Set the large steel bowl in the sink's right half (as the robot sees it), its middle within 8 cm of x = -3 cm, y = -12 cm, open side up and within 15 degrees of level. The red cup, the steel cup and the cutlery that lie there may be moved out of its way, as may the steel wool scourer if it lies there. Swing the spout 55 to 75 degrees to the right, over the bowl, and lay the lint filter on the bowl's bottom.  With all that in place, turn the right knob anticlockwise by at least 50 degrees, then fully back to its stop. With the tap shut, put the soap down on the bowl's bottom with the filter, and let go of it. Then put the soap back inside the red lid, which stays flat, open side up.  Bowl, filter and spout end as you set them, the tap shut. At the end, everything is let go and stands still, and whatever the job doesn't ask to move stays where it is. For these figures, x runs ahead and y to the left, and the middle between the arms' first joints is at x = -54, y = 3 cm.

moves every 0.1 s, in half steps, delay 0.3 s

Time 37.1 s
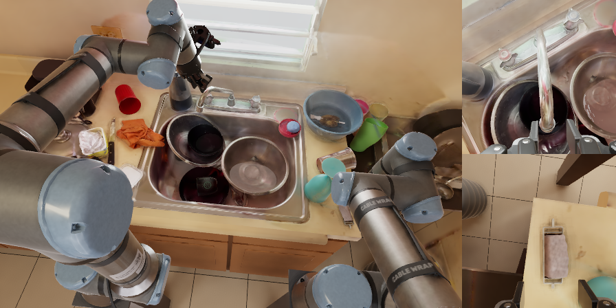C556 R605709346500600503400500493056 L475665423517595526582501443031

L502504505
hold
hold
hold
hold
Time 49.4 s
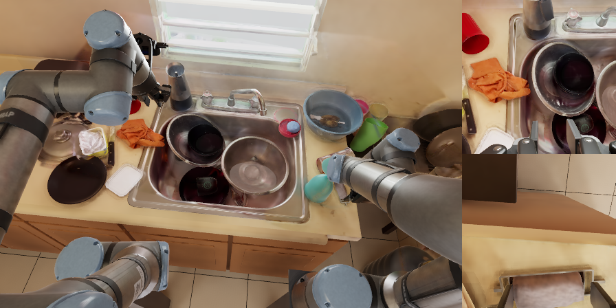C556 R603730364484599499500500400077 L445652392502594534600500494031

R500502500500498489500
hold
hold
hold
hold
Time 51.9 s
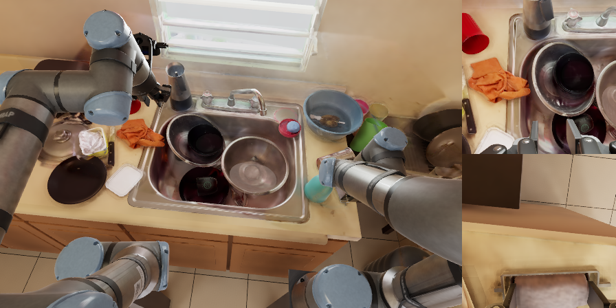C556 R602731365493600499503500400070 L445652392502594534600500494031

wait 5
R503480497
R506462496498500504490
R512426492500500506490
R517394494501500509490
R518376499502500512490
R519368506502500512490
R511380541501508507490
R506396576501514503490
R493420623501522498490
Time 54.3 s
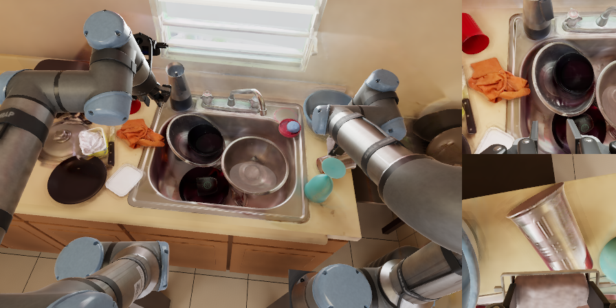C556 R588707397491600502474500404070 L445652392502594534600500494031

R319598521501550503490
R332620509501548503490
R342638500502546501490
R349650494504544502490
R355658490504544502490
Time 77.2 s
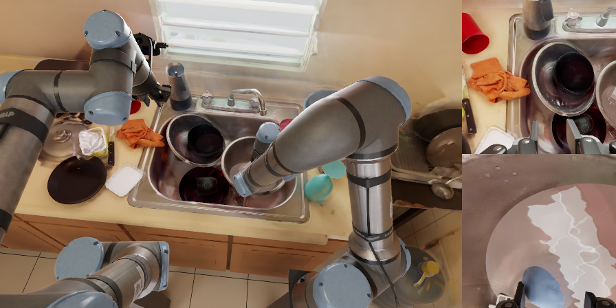C556 R529763397496600505443502418055 L445652392502594534600500494031

R501500498500500500508
hold
hold
hold
hold
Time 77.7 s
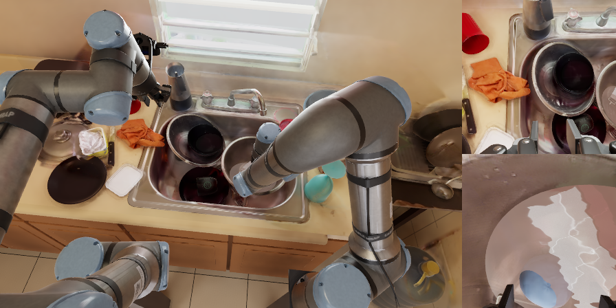C556 R529763397496600505444502418075 L445652392502594534600500494031

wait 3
R503488499
R506476496
R512454492
R515436489
R518434488
R515438489
R512456492
R509472493
R506486496
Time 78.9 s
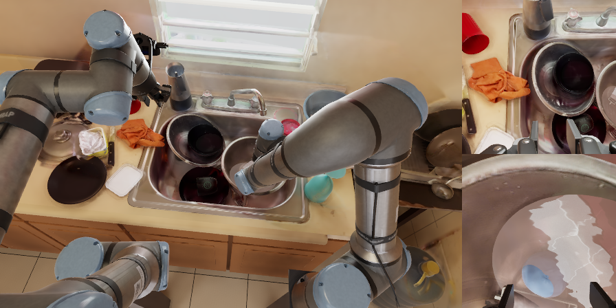C556 R530756396496600505444502417075 L445652392502594534600500494031

R505494498
R503498499
hold
hold
hold
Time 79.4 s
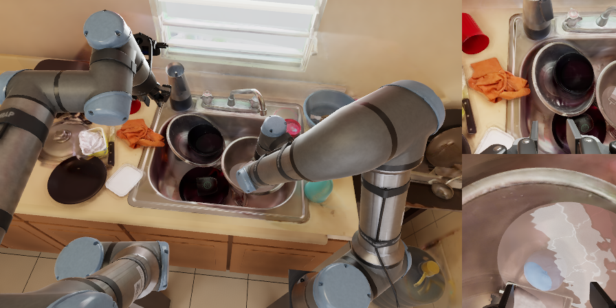C556 R531752395496600505444502417075 L445652392502594534600500494031

R501518503
R500536506
R499556508
R498572510
R495572511
R496568509
R497550507
R498534506
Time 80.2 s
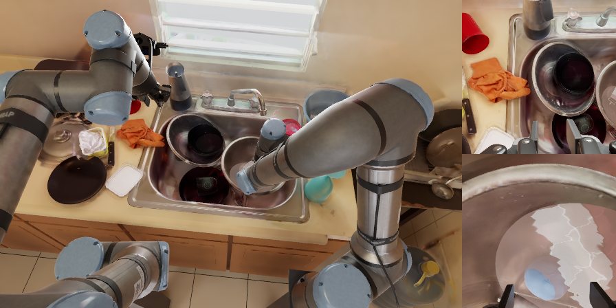C556 R532757395496600505443502418075 L445652392502594534600500494031

R498518504499500502460
R497510503499500502460
R497506501500500500460
R497504501
R497502501500500500460
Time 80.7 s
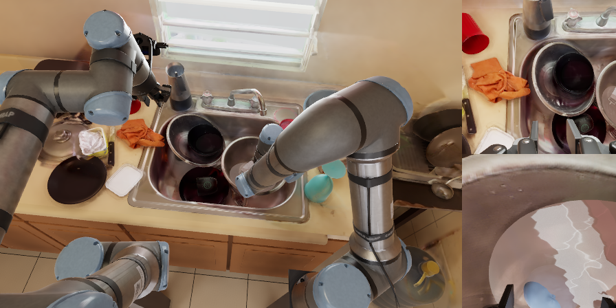C556 R531764396496600504443501418075 L445652392502594534600500494031

R497500501500500500460
R500500500500500500460
R500500500500500500460
hold
hold
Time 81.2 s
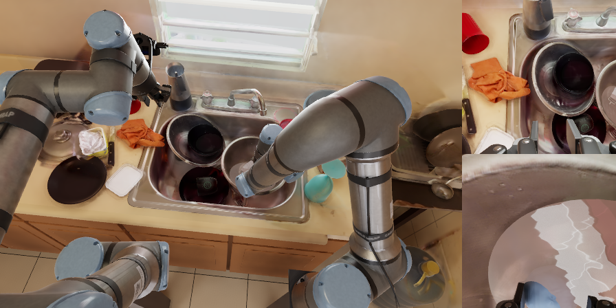C556 R531765397496600505443501418055 L445652392502594534600500494031

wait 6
R503480497
R508462497
R517426496
R527398498
R545370507
R560350518
R576332531
R586318544
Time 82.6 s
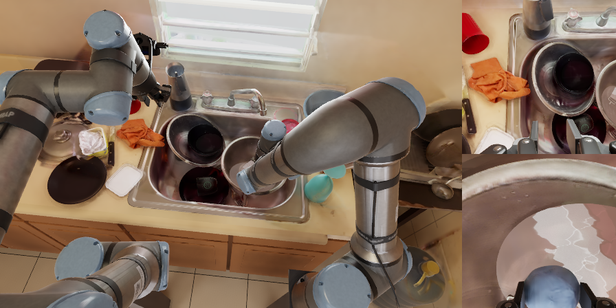C556 R533758397496600505443501418055 L445652392502594534600500494031

R594326562500494500490
R597338579498488499490
R598374609497462497490
R598404635496436494490
R594438655495418491490
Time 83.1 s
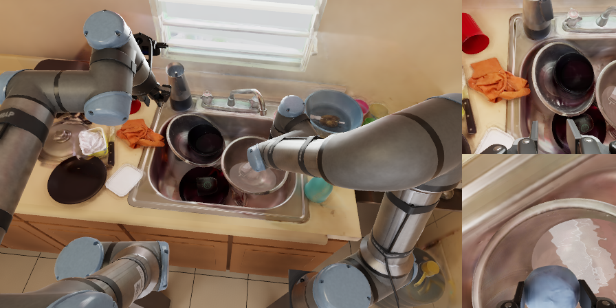C556 R545731403496600504444501417055 L445652392502594534600500494031

R591464664494408489490
R574498642493424491490
R558524617495442491490
R542546582498464495490
R529558557499480497490
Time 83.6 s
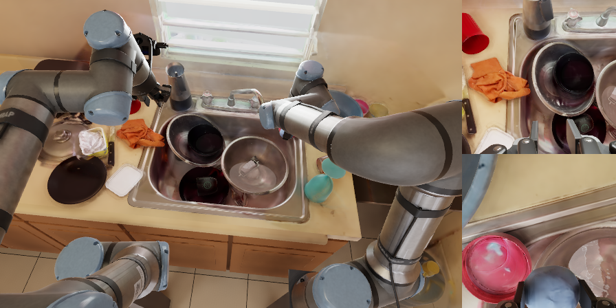C556 R557720422498600501473501404055 L445652392502594534600500494031

R519558534498490499490
R511552520
R506538511
R502524505
R501512503
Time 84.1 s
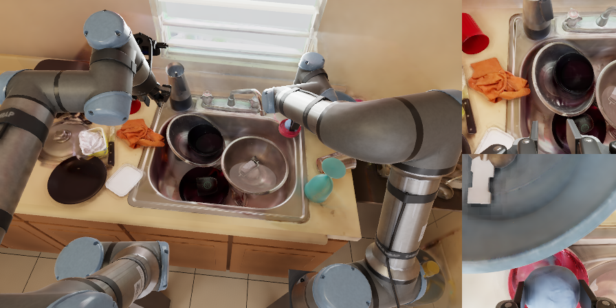C556 R564727435501600499492499400055 L445652392502594534600500494031

R500504500
hold
hold
hold
R500500500500500500514
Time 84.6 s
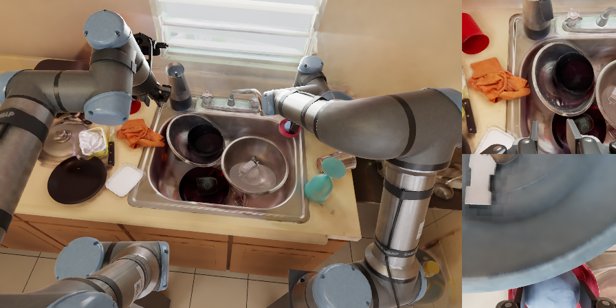C556 R564730436501600499493499400055 L445652392502594534600500494031

R500500500500500500509
R500500500500500500509
R500500500500500500509
R500500500500500500509
hold
hold
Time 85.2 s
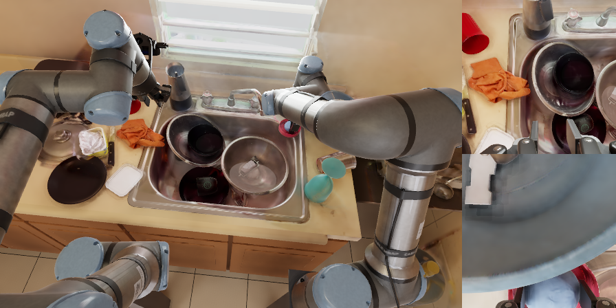C556 R564730436501600499493499400059 L445652392502594534600500494031

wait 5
R501480498
R501458498
R502426494
R503398493
R512374470
R522360446
R538344407
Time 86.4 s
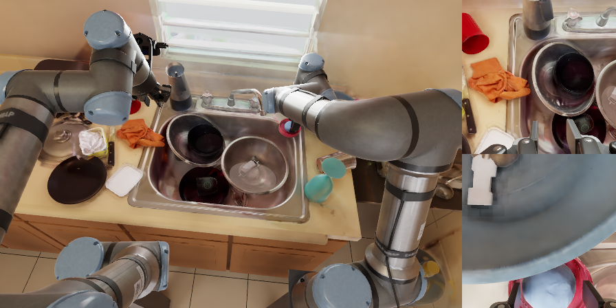C556 R564725435501600499493499400064 L445652392502594534600500494031

R551334376
R555336360
R556340357
R548368377
R539394399
